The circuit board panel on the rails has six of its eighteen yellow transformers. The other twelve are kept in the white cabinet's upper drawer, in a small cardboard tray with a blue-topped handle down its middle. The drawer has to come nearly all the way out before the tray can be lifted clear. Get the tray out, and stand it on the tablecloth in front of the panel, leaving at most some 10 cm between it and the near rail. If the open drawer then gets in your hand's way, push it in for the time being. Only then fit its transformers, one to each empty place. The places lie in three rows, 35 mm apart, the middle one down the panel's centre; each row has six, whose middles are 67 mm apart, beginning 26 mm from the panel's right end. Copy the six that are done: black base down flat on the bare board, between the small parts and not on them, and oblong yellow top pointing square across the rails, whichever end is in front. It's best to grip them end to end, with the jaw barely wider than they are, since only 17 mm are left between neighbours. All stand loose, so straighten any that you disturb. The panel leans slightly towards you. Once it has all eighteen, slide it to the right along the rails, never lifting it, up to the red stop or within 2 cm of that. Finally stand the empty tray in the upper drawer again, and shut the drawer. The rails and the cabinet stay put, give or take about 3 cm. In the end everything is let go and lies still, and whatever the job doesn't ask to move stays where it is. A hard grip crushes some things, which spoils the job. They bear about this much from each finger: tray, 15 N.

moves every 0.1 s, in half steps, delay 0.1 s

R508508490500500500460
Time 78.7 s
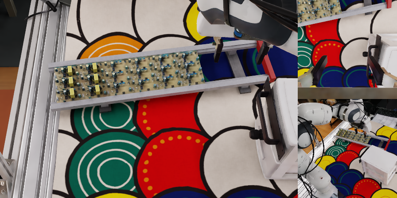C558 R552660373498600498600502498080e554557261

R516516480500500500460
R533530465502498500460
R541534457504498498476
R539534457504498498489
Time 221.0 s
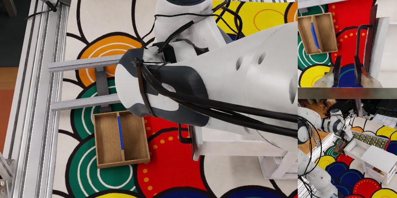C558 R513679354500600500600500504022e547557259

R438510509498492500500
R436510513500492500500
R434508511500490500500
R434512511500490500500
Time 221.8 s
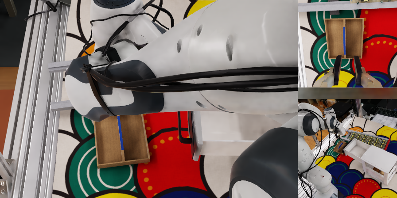C558 R490689357500600499599500514022e543561274

R496550506
R504546502
R502540500
R498528500
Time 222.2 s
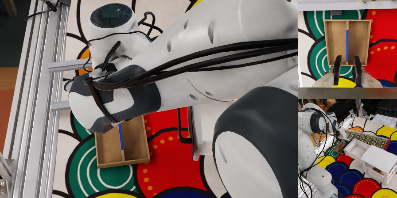C558 R489699357500600499599500515022e541564283

R502522502
R502518502
R502518502
R500516502
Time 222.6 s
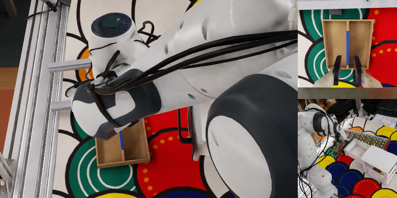C558 R488704357500600499599500515022e540566286

R502514502
R502514502
R502514502
R500508502
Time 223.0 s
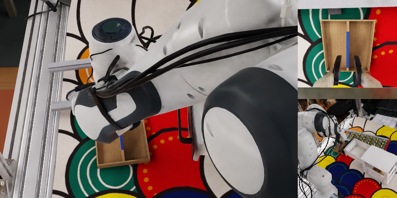C558 R489707357500600499599500515022e540567288

hold
hold
hold
hold
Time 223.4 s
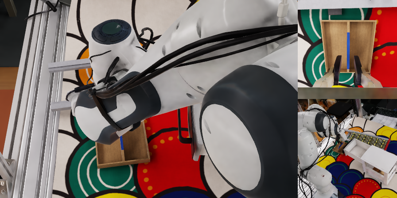C558 R488707358500600499599500515022e540567289

hold
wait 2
R502516498
R502532498
R500544500
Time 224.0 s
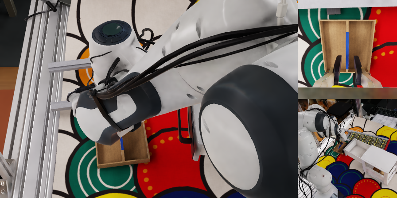C558 R489709357500600499599500515022e540568290

R500542504
R498526504
R498514504
R498506502502500500484
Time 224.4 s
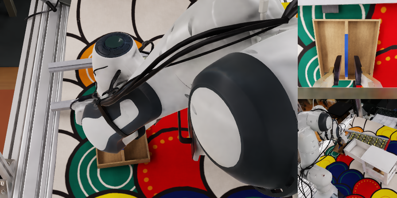C558 R489716357500600499599500515022e538571294

R498504502502502500484
R498502500500502500494
hold
hold
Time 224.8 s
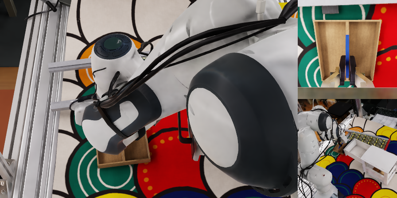C558 R489716357501600500599499514006e538571294

hold
R498492500500500500508
R498482500
R500454500
R500430500
R502434498
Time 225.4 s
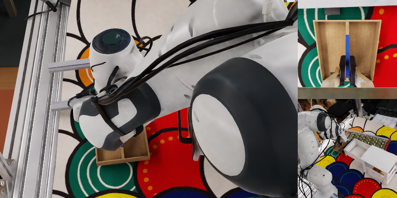C558 R489708358501600500599499514006e539569290

R500454496
R500486496
R502496500
hold
